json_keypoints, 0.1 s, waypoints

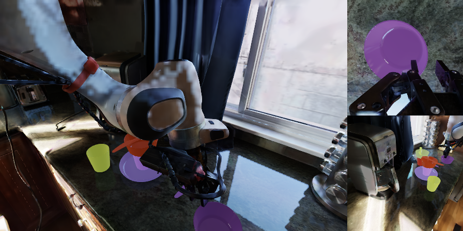R 469 -260 89, 0 -25 -97, 0 97 -25, 32. Camera 204 -396 487, 68 57 -47, 64 -77 0
{"arm": {"points": [469.0, -229.6, 205.5, 469.0, -284.9, 95.9, 468.9, -234.6, 82.8]}}

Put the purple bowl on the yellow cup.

{"arm": {"points": [467.8, -235.3, 165.7, 467.1, -289.1, 55.3, 467.5, -238.6, 43.0]}}
